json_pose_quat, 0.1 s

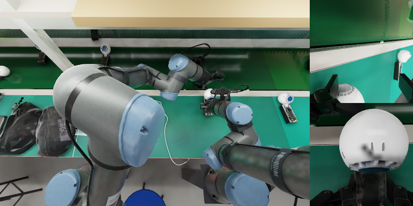R 389 -296 30, 48 0 -88, 0 -100 -1, 44. L 473 -319 111, 5 -77 -64, 5 -64 77, 87. Camera 79 -2 764, 40 1 -92, 1 -100 0
{"right": {"position": [0.389, -0.296, 0.030], "rotation": [0.003, -0.968, 0.002, -0.249], "gripper": 0.044}, "left": {"position": [0.473, -0.319, 0.111], "rotation": [0.423, 0.905, 0.034, 0.012], "gripper": 0.087}}

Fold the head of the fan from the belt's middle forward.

{"right": {"position": [0.389, -0.296, 0.031], "gripper": 0.004}, "left": {"position": [0.481, -0.292, 0.134], "rotation": [0.424, 0.905, 0.034, 0.013], "gripper": 0.088}}
